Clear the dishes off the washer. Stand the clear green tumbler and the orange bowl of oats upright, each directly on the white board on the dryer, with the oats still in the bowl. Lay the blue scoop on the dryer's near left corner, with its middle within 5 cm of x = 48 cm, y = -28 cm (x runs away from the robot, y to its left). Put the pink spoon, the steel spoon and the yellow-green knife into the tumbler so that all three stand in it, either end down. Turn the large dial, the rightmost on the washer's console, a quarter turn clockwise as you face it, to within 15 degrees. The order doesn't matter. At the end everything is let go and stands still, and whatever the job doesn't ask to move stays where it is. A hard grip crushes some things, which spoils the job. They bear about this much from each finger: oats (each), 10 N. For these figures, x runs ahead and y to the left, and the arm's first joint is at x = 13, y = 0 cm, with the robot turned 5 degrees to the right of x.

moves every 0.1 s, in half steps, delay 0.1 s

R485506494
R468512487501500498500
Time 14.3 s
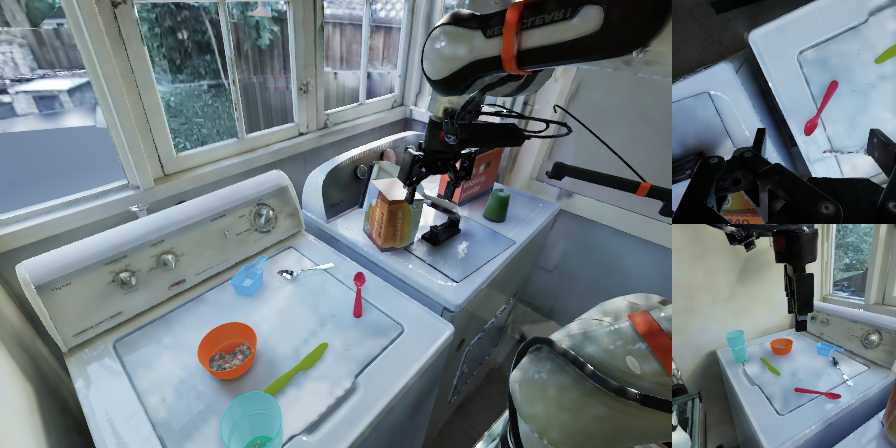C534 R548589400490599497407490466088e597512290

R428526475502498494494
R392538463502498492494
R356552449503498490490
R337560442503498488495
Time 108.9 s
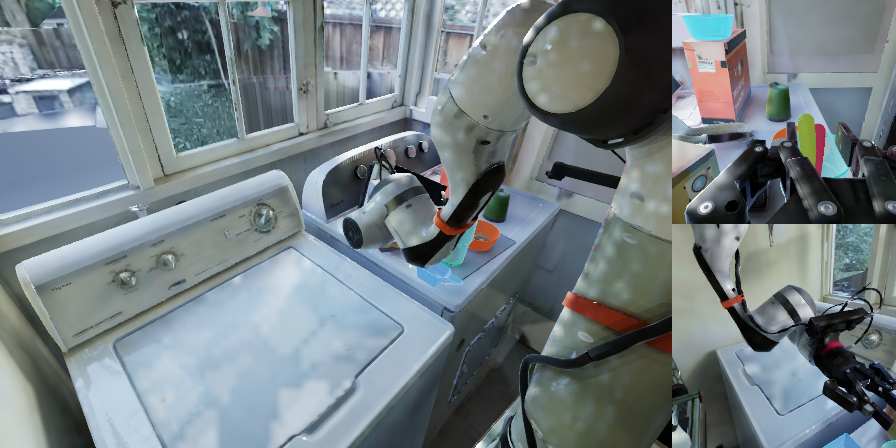C534 R571612442574518564565503424040e566511333

R324514492502462517500
R326532509502454523500
R323542521505448526500
R318544530506444531500
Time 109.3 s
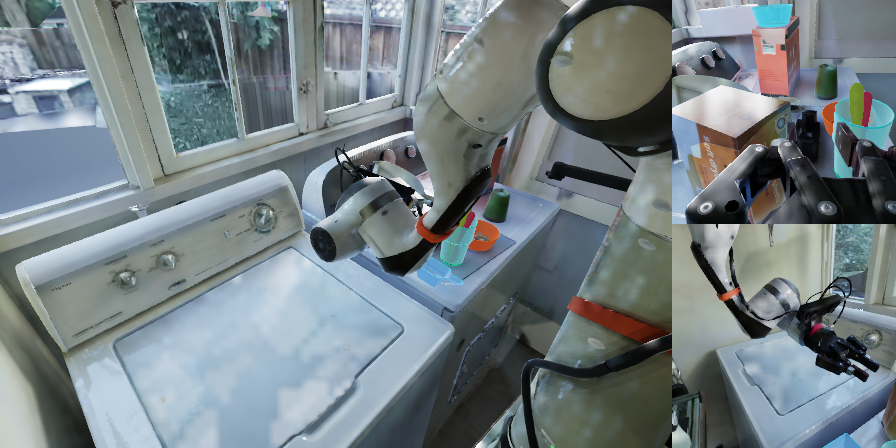C534 R544613442555524580581511442040e565511329

R314546531506440531500
R309552532506438533500
R305554533506438533500
R303558534506438533500
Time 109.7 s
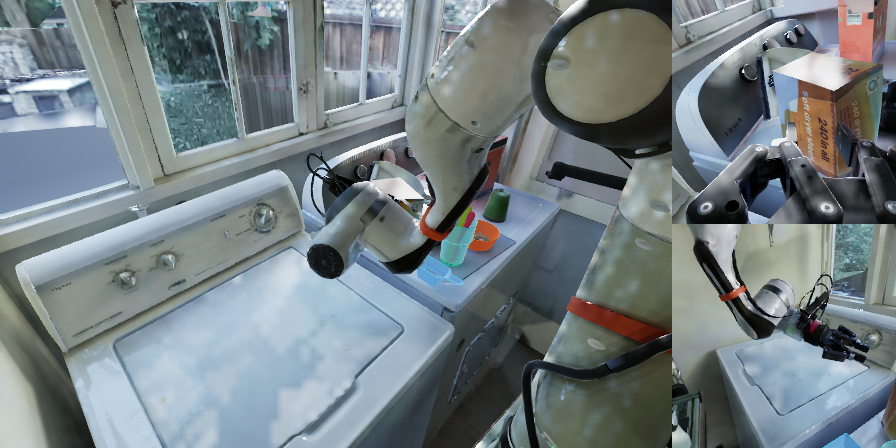C534 R518617445521526594593526472040e562512330

R298560535506440533500
R296562537504442532500
R293566538502444530500
R295570541501448527500
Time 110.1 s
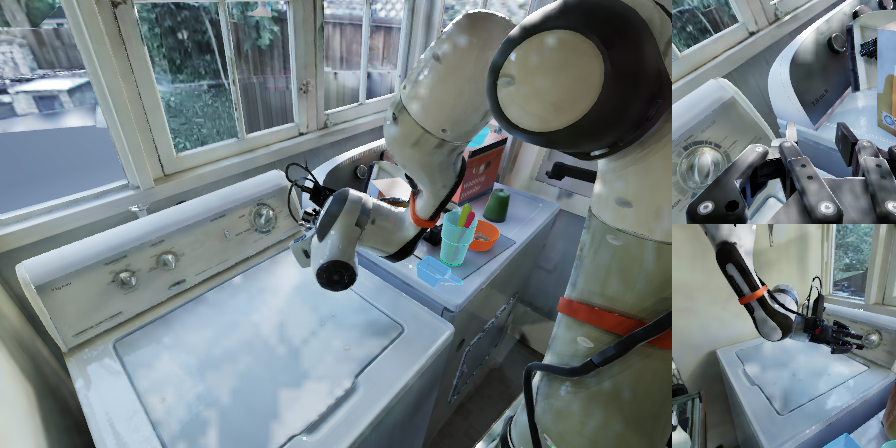C534 R490621448486521597591540505040e555516336

R296572543499452527500
R319576557497464520504
R341580569494476515500
R379578580493488511500
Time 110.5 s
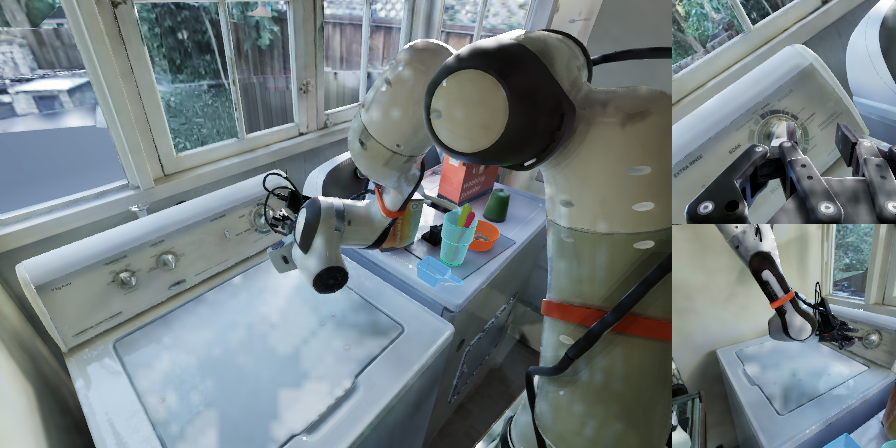C534 R465626452463516591584548526044e545524345

R408576583494496507500
R435566572493498504500
R452558557493500504500
R465546538493500504500
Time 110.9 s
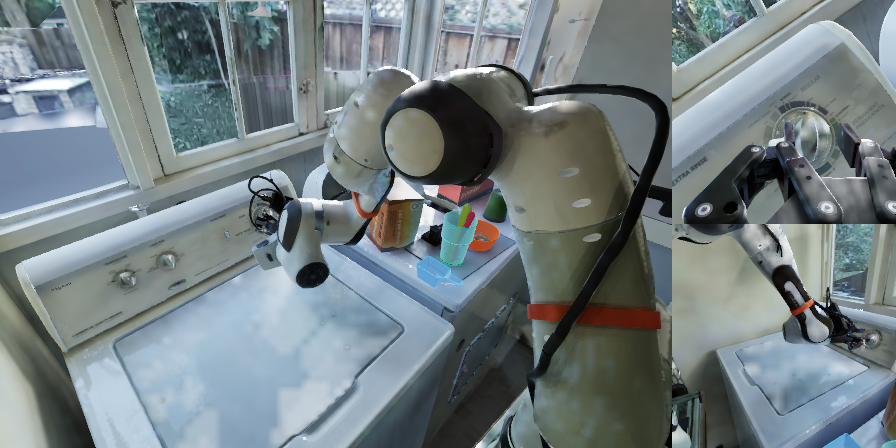C534 R455631462461516591583549527044e538532352

R475538522493500504500
R480534513493500502500
R483532508493500502500
R486532507493500502500
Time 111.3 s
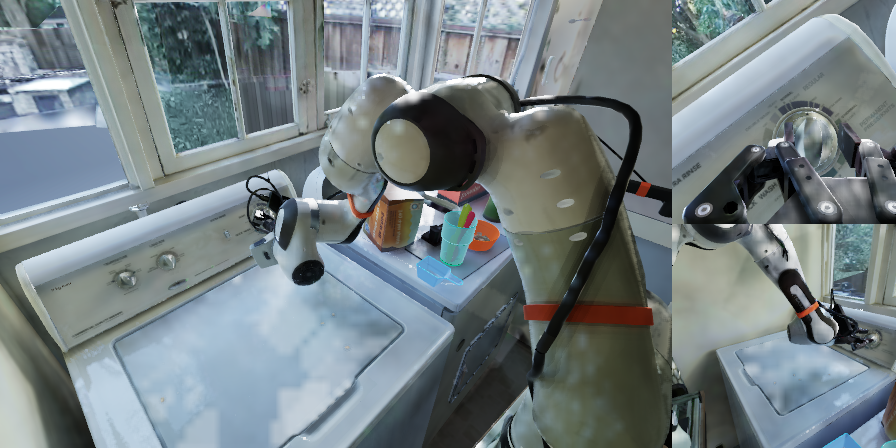C534 R454632464461516591582550527044e537534354

R488532507493500502500
R490530508
R494522507
R495512505
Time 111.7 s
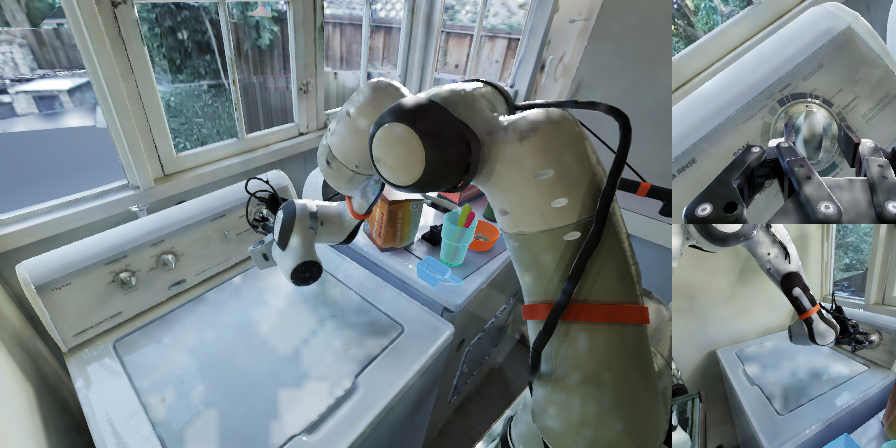C534 R452636464460518590582551526044e536536355

hold
R498496499
R501494498
R503494497
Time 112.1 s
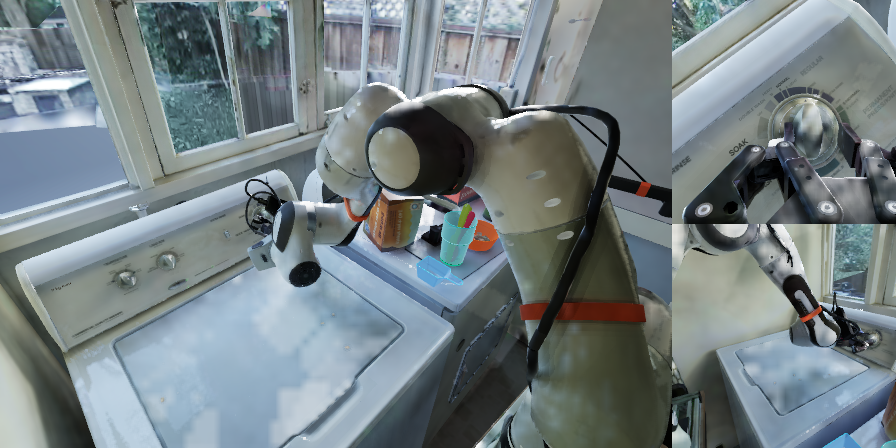C534 R452637465460518590582552526044e535537356

R505496497
R505496497
R505496497
R505496497
R505496497
R505496497
R505496497
R505496497
R505498495
R505500495
R503500497
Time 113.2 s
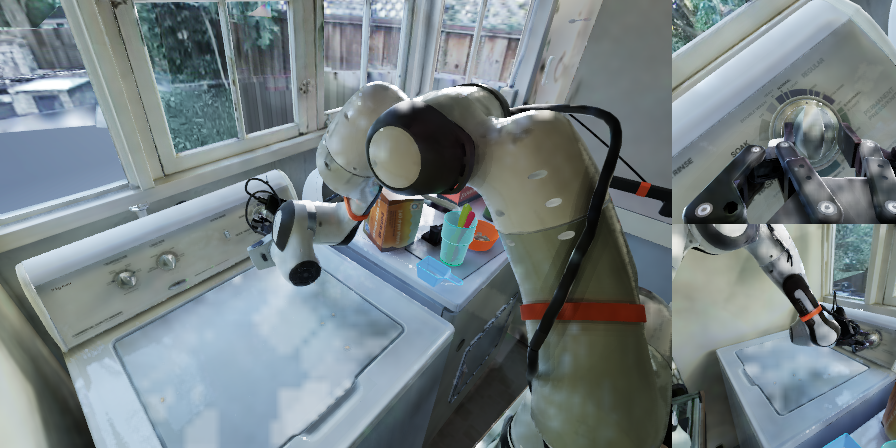C534 R452636465460518590582552526044e536537356

hold
hold
R500500500502500501460
R501500498502500501460
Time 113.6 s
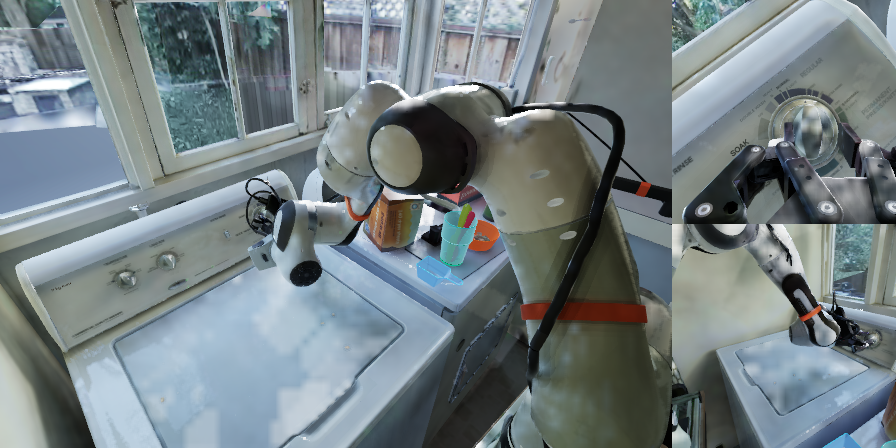C534 R452636464460518590582551526041e536537356

R500500500502500501460
R498498499502500501469
R505504503500500500480
R505504505500500500482
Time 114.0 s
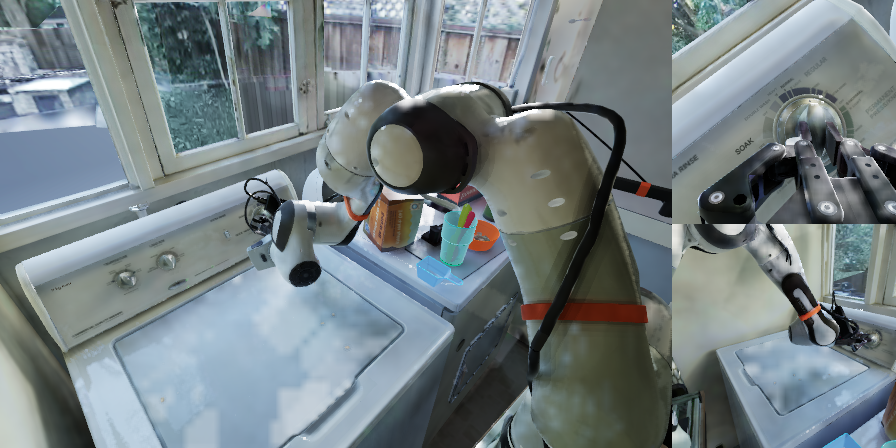C534 R451636464460518590582552526019e536536356

R505504505494508507482
R505504505486514515482
R505504505471528532490
R505504505457540544490
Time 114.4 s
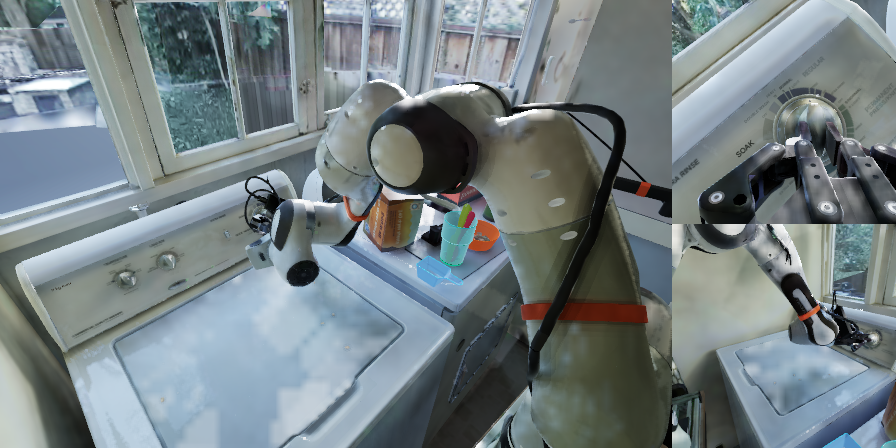C534 R451636464463520591579558519019e536536356

R505504505445550558490
R505504505437554564490
R505504505434556567490
R505504505432558569490
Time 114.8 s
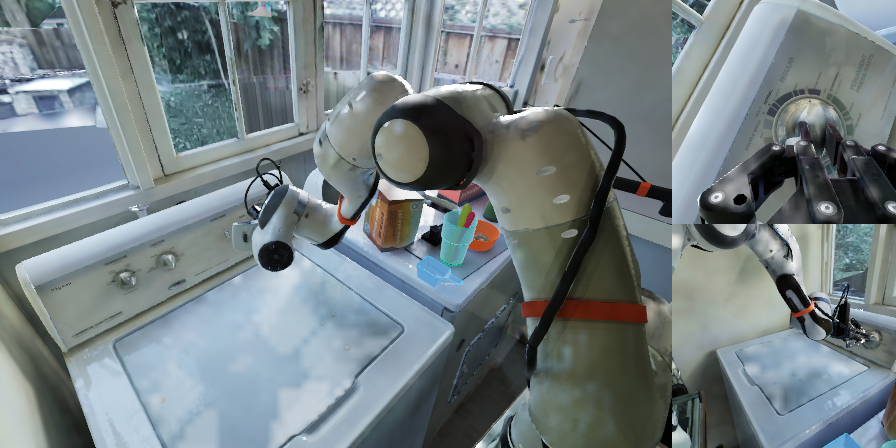C534 R451636464479538590557579480019e538536357

R507504506434558569490
R507506506434556567490
R507506506440552561490
R507506506446548556490
